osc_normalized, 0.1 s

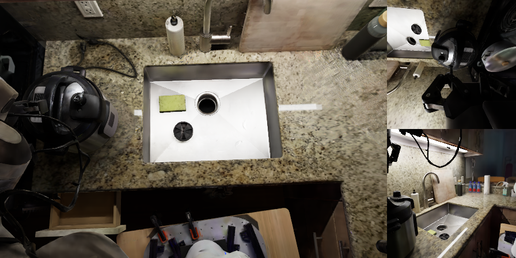R 506 366 367, 44 0 -90, 4 100 1, 59. Camera 242 4 989, 23 -4 -97, -15 -99 0

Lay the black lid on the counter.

[0.015, -0.008, 0.005, -0.001, 0.017, -0.021, -0.34]
